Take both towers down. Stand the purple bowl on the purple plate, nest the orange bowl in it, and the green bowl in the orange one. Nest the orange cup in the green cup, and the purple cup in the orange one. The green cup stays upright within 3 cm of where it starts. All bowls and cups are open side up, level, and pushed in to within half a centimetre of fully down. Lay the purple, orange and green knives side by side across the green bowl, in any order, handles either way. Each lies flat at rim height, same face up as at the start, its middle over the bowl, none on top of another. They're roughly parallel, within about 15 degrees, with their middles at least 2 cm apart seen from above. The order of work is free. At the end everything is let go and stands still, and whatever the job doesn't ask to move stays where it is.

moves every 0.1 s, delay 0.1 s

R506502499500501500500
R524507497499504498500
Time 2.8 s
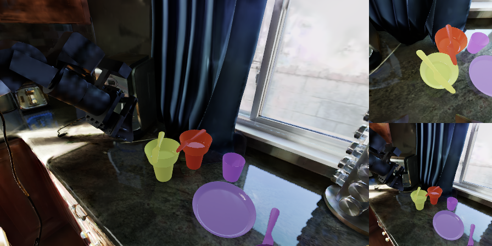C529 R459563350545570555578500437074

R550515491498508496500
R578526483496512494500
R599541471493515494500
R609552456491516494500
R610557439490516493500
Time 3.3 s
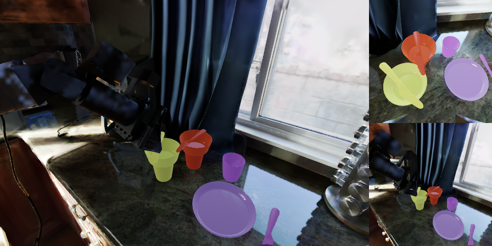C529 R488570339560568541562492422074

R604555425490515492500
R591551418490513492500
R575546420491511492500
R555539433492507494500
R536530456494503496500
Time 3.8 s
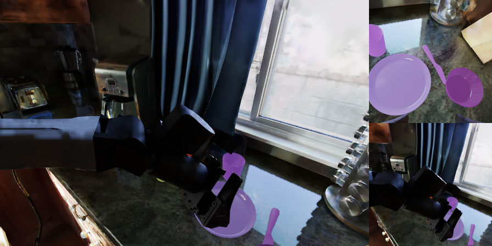C529 R522587305573567516539478411074

R520520481497499498500
R509516497498497500500
R503516504499496502500
R500519503499497503500
R499520503499498504500
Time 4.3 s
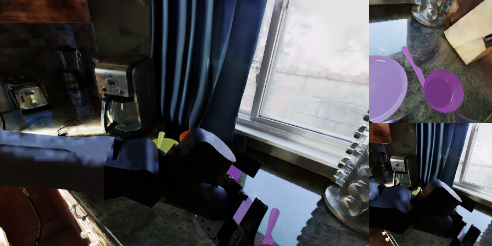C529 R527588299576563514537474411074

R499520502499498504500
R498519502499498504500
R498514502500499503500
R499507502
hold
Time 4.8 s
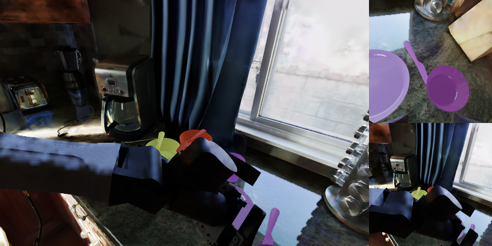C529 R527593299574566514540475412074

R501498501
R501498501
R500498501
hold
hold
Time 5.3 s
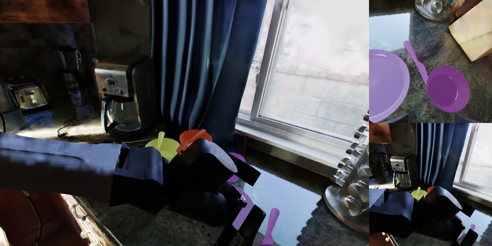C529 R527593299574566515540475412074

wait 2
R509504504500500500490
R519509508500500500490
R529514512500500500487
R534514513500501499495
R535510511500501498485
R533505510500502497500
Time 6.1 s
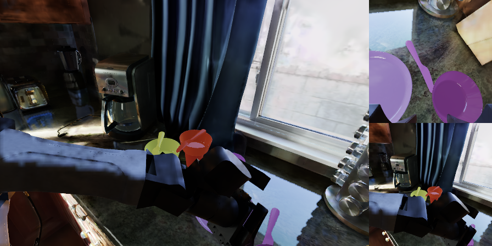C529 R534601304571568516542477412050

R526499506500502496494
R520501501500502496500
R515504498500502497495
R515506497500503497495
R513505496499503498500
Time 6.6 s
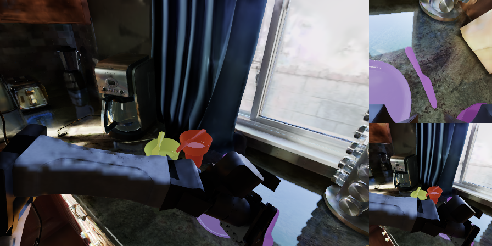C529 R541605307572567517543477413040

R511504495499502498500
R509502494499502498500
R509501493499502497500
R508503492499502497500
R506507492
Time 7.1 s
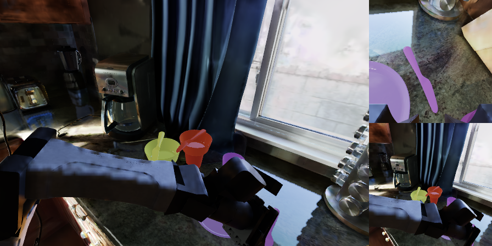C529 R543607308573566517542476412040

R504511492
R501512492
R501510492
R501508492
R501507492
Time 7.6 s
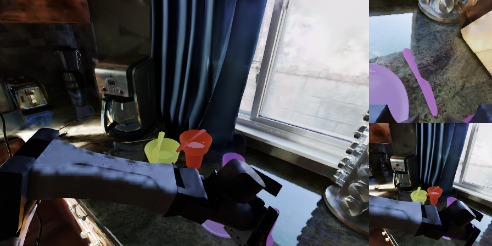C529 R544608308574565518542476412040

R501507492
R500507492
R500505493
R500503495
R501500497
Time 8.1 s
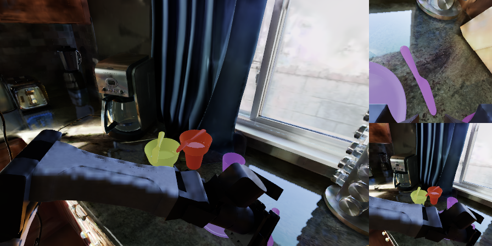C529 R544610306574566516541476412040

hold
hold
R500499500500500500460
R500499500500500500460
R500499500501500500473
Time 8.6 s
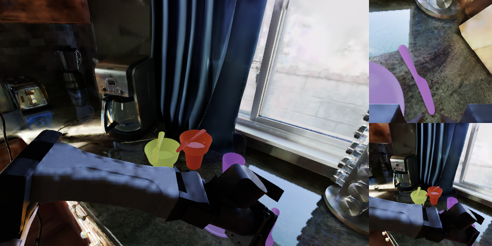C529 R544610306574566516541475412016

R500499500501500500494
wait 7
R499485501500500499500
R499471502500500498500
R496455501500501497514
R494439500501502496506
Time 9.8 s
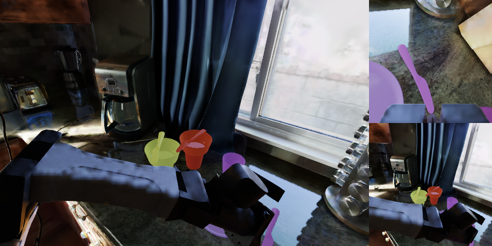C529 R544608305573566515541475412000

R484448489501507496527
R475459480501511497517
R471472474500513498519
R473485474500512500500
R479497478499511501513
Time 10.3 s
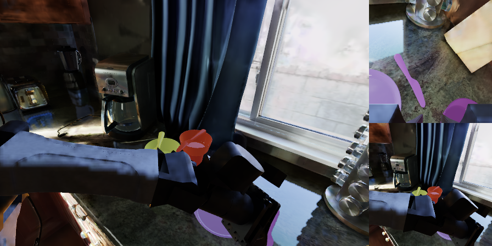C529 R539596300577563509531475408028

R483501484499509502514
R487500488500507501508
R490494490500505499500
R491491490500505498500
R492489491500505497500
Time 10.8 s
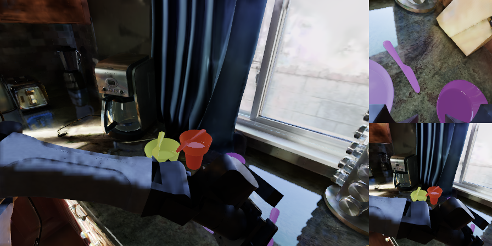C529 R535602295573568503526476406042

R493487492500505497500
R494486492500504496500
R496485493500504496500
R496484495500503496500
R498482497500502495500
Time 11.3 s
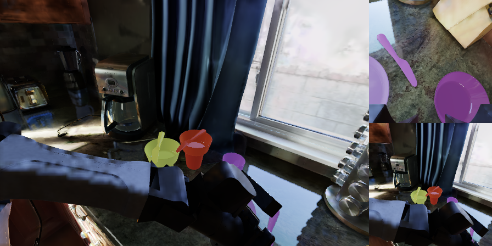C529 R533604293572569501523476406042

R498482498500502495500
R498482498499501495500
R498481498499501495500
R499483499500501496500
R500488500500501497500
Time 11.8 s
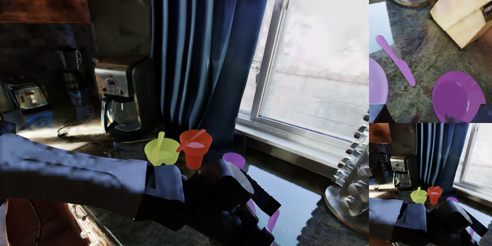C529 R533600293574567500522475405042

R501496500
R500502501
R500503501
R500503501
R500503501
R500503501
R500503501
R500503501
R500503501
R500502501
R500502500
R509505501
R518508502
R526511503
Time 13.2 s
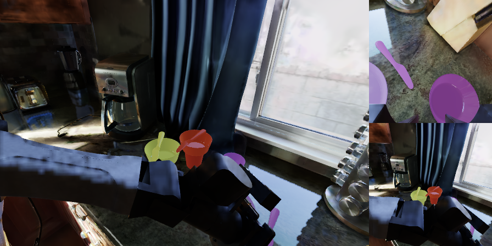C529 R535599293576565499520475405042

R526513503
R517511502
R511511501
R508510499
R509510499
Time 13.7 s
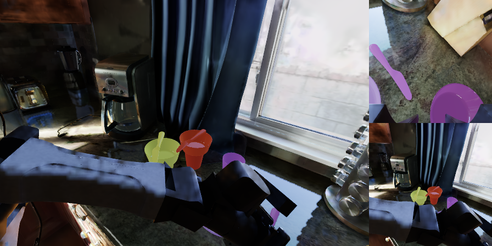C529 R540604293574567499521475405042

R508509499
R507510498
R506511497
R505513497
R503518496
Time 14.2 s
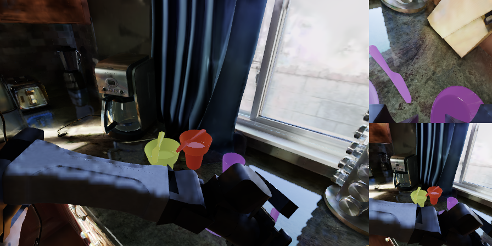C529 R542604294576565499520475405042

R502520495
R501519496
R501515496
R501512497
R501511498
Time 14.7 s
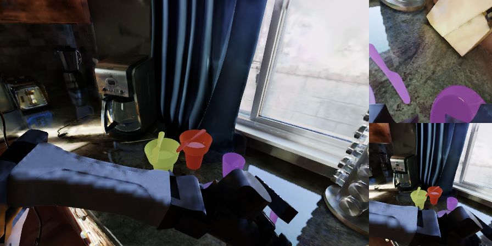C529 R542607293576565499520475405042

R501511498
R500511498
R500510498
R500508499
R500504500
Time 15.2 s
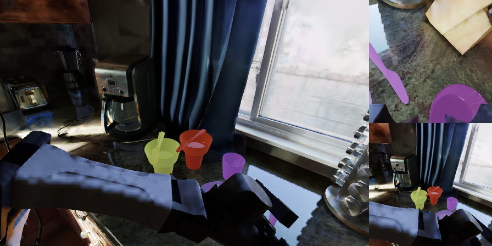C529 R542609292575566498519475405042

hold
R501498501
R501498501
R500498500
R500498500
R500498500
R500498500
hold
R500498500
hold
R500498500500500499460
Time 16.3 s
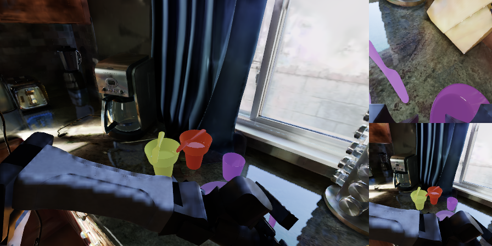C529 R542610292575566499520475405042

R500498500500500499460
R500498500500500499472
R500499500500500500494
hold
hold
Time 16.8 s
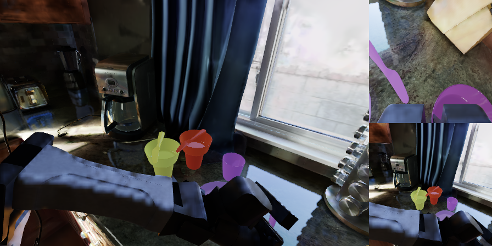C529 R543610292575566499520475405001

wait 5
R499483500500500498499
R499467500500500497499
R495456512
R491445524500499497499
R487452535501499497499
R482464545500498498499
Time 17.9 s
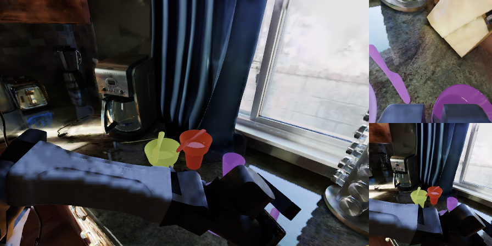C529 R542601296576565500521475406001

R479480548500499501499
R483490533
R484492528
R485490529500503499499
R485489534500503498499
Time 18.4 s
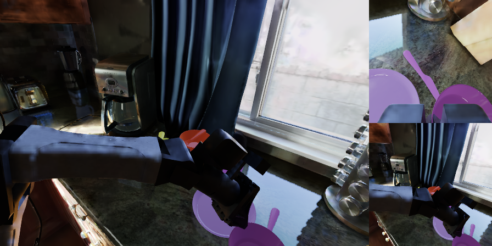C529 R536599313574567503526475407001

R487489529
R485490533
R485490531500502499499
R485491530
R486491528
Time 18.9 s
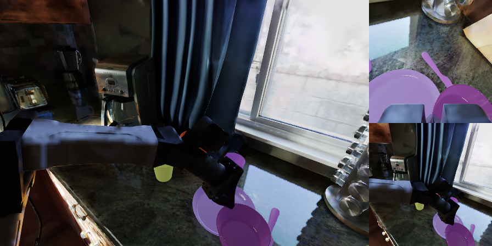C529 R531599326574567504528475407001

R489491525500502498499
R492493519500503498499
R494495514499503499499
R496495511499503499499
R497496510499503499499
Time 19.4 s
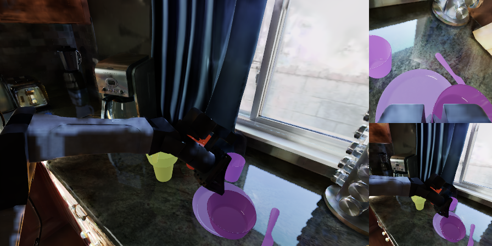C529 R527598335575566505528475407001

R497499510
R497501510
R496502510
R497502510
R498503507
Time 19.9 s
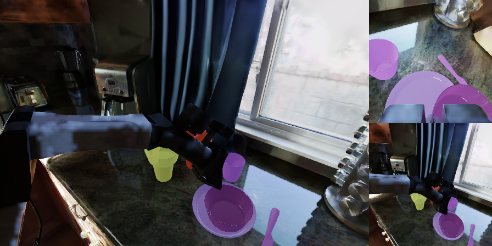C529 R526597338576565505528475407001

R499503505
R500502503
R500502502
R500502502
R499502502
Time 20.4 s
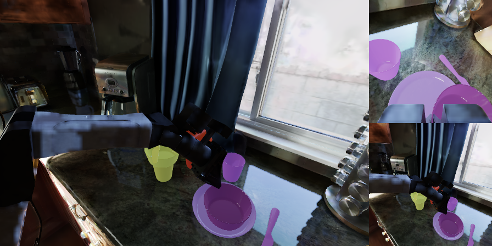C529 R526597339576565504527474407001

R499502502
hold
hold
hold
hold
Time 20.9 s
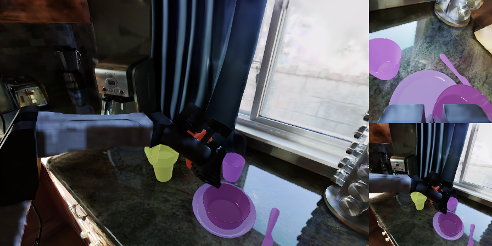C529 R526598340575566502526474407001

R503502510
R506505520
R508509528
R506513529
R503512519
R502513509
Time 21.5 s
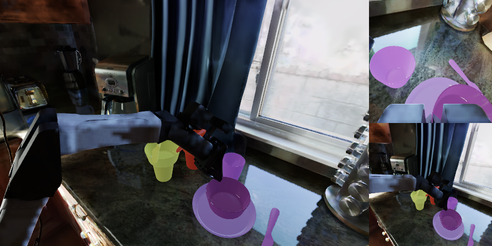C529 R529601350576565504527474407001

R502513503
R502513502
R502511502
R502512502
R502513502
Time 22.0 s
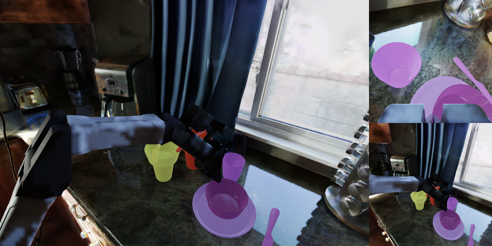C529 R529604350575566502526473407001

R501515502
R500518501
R500518501
R501515502
R502511502
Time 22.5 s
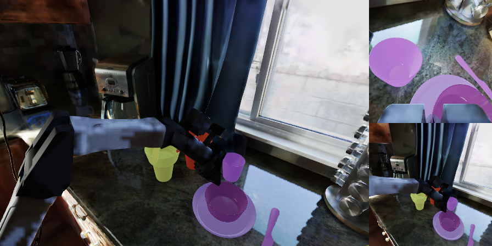C529 R529607350575566502526473407001

R502508502
R501507502
R500508501
R500508501
R500507501
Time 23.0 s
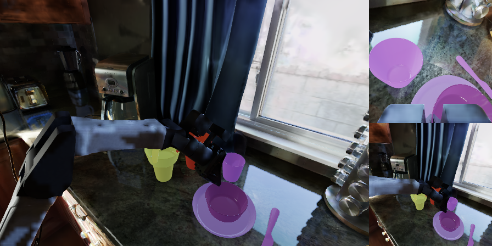C529 R529608350575566502526474407001

R500504501500499500515
R500501501501499500515
R500500501501499500514
hold
hold
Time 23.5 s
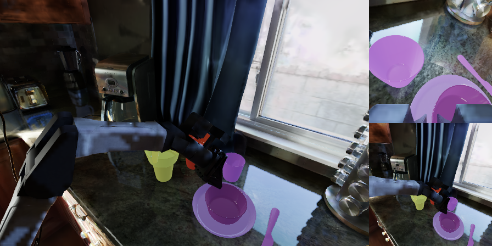C529 R529609351576565503526474407016

hold
hold
hold
hold
hold
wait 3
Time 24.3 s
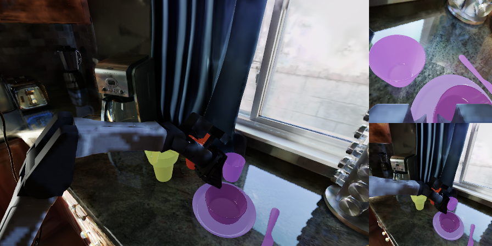C529 R529610351575566504527474407016

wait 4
R499484500500500498500
R499469500502500495500
R498452501502501493500
R498434502504500490500
R499420504504501488500
R499414505504501486500
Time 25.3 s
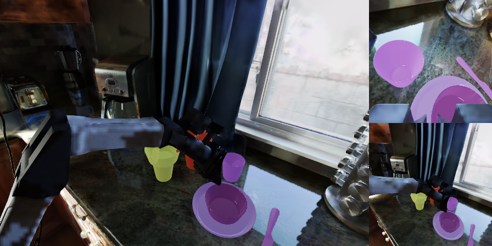C529 R528601352577563505527475407016

R498416503503501487500
R495423501502501488500
R486436503502497494500
R477446507503493498500
R466462513504486504509
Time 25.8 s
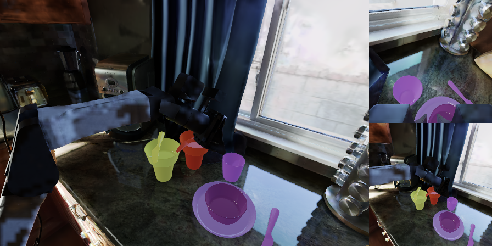C529 R528576355584553511526478406016

R459473519505481507509
R455482524506478508511
R454487527507476508500
R456493525508477506508
R460497523508479504505
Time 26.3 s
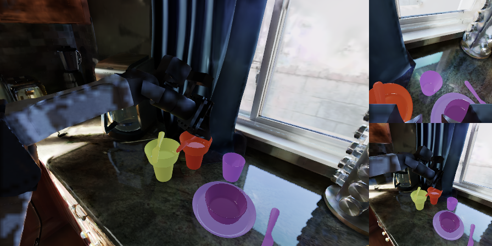C529 R513570363574558534549489414031

R468499522508482501508
R477495523509484498500
R483490523510486496500
R491485517509491495500
R494484514508493495500
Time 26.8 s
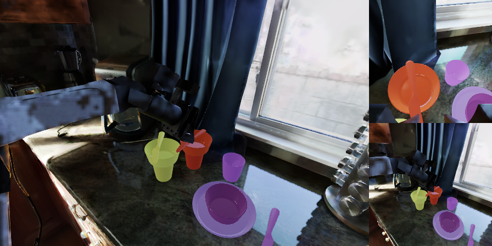C529 R503576368563561548563496423039

R497485512506495495500
R496489511505495496500
R496491510504495497500
R495493509504495497500
R495493509504496497500
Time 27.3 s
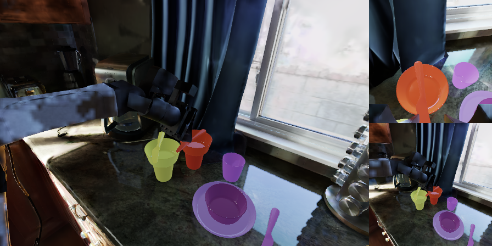C529 R502578371560559554568499426039

R496492508504496497500
R497488507504497496500
R499485506504498495500
R499484505504499495500
R499484504504499496500
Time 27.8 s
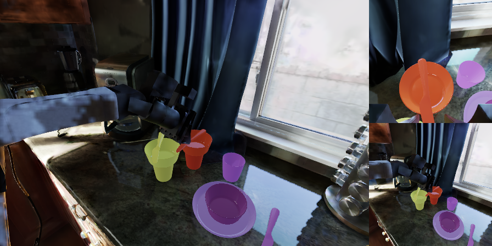C529 R501580372558560556569500428039

R499484504504499496500
R499484504503499496500
R499486503503499496500
R500490502502499497500
R501495501
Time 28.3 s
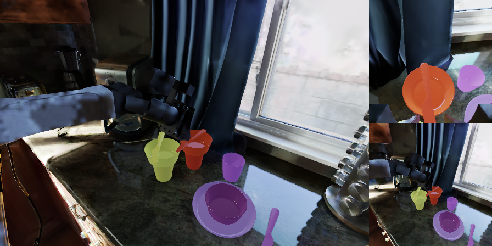C529 R500575373560556558570500429039

hold
R501504500
R500504499
R500504500
R500504500
R500503500
R500503500
R500503500
R500503500
R500503500
R508506508
R516509517
R523511525499500501505
R524512527499500501505
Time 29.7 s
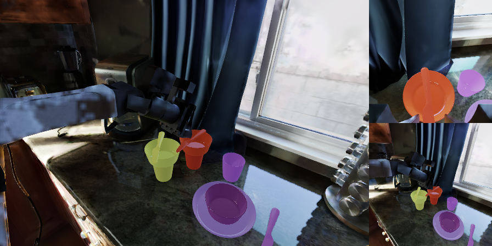C529 R504576377560555559570499429041

R517510521
R510511514
R507512509
R507513507500501500500
R507513506
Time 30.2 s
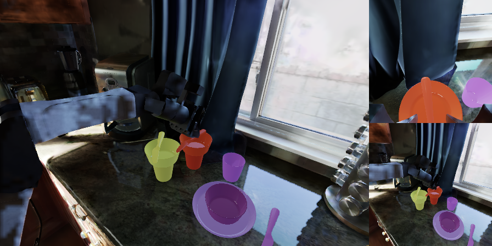C529 R508580382559556559571499429045

R506514506
R505516505
R504517504
R504515504
R504514504
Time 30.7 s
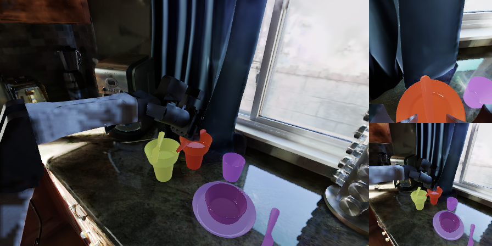C529 R509584383559555559571499429045

R504510504
R504506503
R504504504
R503504503
R503505503
